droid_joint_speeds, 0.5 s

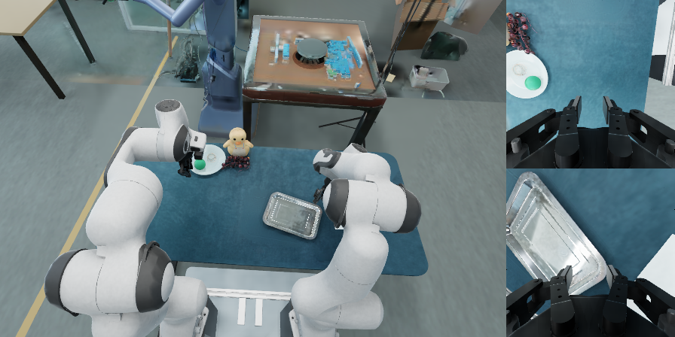R joints -9 19 -4 -127 19 129 -102, 476 -313 83, -20 28 -94, 47 -81 -35, 47. L joints -1 -19 1 -133 0 114 46, 447 251 337, -1 0 -100, -100 2 1, 30. Camera -128 0 1212, 56 0 -83, 3 -100 2

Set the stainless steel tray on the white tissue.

[0.15, 0.00, 0.11, -0.12, -0.24, 0.38, -0.19, 0.45, 0.00, 0.00, 0.00, 0.00, 0.00, 0.00, 0.00, 0.65]
